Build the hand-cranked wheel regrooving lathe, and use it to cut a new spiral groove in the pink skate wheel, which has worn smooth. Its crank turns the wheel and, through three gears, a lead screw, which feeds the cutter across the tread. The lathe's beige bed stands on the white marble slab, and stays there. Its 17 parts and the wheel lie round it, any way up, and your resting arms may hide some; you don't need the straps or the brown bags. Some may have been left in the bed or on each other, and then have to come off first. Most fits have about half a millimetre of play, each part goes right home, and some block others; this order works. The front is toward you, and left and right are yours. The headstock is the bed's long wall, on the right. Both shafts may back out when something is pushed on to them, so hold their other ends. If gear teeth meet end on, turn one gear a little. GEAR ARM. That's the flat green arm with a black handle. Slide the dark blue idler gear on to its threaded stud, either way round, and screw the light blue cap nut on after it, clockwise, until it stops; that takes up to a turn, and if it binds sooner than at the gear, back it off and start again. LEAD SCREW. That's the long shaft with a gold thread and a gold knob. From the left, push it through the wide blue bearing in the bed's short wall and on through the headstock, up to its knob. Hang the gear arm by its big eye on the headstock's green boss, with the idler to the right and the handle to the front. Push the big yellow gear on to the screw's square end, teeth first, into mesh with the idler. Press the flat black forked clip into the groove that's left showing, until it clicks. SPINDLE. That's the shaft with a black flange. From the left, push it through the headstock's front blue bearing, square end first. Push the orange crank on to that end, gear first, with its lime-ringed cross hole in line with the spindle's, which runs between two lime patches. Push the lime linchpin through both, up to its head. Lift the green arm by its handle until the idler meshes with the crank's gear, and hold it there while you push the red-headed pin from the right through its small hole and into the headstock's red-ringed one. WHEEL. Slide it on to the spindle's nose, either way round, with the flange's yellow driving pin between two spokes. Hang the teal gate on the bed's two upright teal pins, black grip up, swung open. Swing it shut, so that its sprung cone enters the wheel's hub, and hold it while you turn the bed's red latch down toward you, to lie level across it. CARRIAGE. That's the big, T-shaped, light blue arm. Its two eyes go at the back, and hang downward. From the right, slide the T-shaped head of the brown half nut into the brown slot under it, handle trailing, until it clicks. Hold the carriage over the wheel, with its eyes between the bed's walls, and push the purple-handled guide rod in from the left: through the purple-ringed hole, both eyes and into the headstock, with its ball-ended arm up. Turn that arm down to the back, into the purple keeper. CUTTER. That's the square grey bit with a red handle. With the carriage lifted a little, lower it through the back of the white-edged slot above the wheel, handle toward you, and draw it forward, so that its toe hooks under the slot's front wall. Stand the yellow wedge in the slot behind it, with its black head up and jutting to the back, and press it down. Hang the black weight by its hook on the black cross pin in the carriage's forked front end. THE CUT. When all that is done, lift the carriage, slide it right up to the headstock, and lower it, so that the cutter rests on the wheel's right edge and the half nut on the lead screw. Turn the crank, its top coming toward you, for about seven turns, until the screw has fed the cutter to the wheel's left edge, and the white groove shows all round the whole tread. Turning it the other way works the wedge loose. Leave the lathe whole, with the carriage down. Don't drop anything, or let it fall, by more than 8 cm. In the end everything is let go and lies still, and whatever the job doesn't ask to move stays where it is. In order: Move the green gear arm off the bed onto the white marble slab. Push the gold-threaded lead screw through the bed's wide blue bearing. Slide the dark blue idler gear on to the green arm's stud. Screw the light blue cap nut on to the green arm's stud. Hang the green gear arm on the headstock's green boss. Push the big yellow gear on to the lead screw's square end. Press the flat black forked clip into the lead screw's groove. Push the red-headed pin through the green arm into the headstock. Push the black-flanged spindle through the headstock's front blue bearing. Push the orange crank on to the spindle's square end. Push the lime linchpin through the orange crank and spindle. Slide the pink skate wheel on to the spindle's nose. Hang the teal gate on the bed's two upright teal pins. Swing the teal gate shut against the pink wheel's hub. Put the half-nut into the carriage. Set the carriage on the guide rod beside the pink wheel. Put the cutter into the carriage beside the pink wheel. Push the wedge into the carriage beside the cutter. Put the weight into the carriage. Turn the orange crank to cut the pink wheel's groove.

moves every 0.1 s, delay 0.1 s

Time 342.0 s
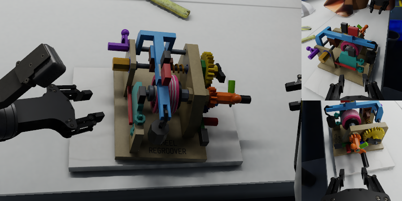C555 R595648361416553504505500600036e677587287 L508650347582534546549500413039e425585253

done
